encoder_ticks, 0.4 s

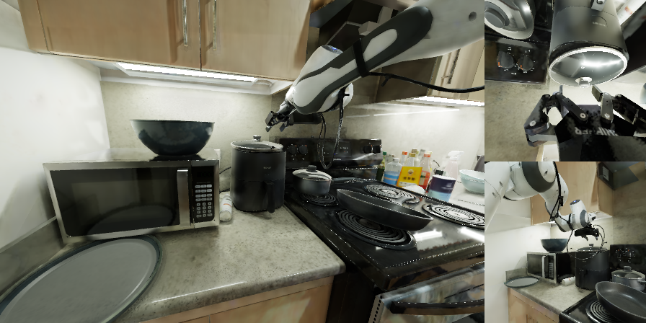R joints -5 24 4 -88 -10 162 8, 853 -13 334, 76 -4 -65, 2 100 -4, 72. Camera 262 427 337, 88 -42 -21, -42 -91 3
1993,2321,2098,1046,1935,3890,2139,72

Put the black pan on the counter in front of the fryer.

1947,2226,2117,918,1985,3887,2107,72
